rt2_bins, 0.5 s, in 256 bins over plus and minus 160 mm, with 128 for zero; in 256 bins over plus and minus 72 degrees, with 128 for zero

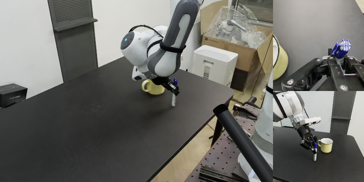R 399 -134 77, -25 -60 -76, -94 34 4, 15. Camera -18 611 624, 54 -64 -54, -76 -65 0

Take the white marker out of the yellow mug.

0 128 128 129 128 128 128 254
